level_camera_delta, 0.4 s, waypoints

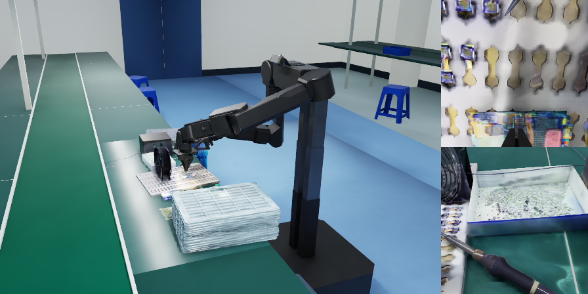R -141 707 1973, -87 35 -35, -37 3 93, 100. L -162 756 1773, -2 100 0, 87 2 49, 1. Camera 795, 0 34 94, 100 0 0

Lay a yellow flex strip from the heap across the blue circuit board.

R500500500500500500499 L502512496500500498499
